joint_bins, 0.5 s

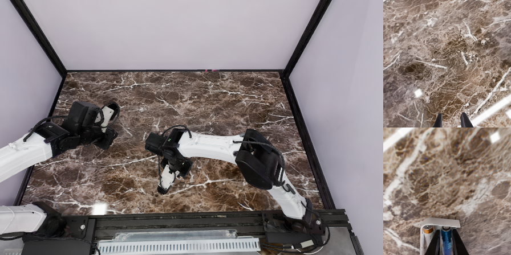R joints 68 132 102 -60 0 -85, 191 -3 17, 1 1 -100, 51 86 1, 12. L joints -31 75 50 -29 -1 0, 294 226 136, 50 -29 -81, -50 -87 0, 20. Camera -114 -30 838, 52 -3 -85, -3 -100 2

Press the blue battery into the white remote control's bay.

128 127 131 124 128 130 31 128 128 128 128 128 128 54
